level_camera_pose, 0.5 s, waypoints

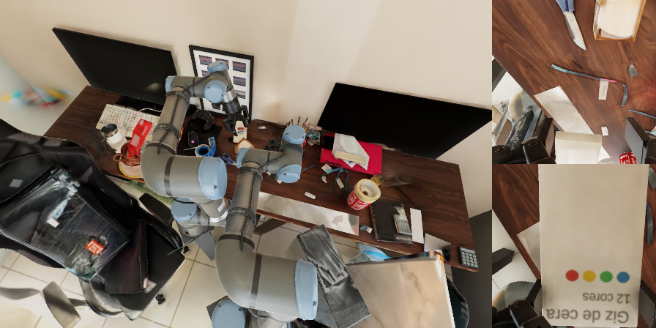R 161 974 515, -3 100 3, 70 0 71, 82. L -24 900 705, 30 90 -31, 66 4 75, 67. Camera 1194, 0 86 50, 100 0 0
R540743379497600503570500571082 L494725426530590469566504575067

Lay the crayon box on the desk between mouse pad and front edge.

R540743379497600503570500571042 L522734397530591470571500570066
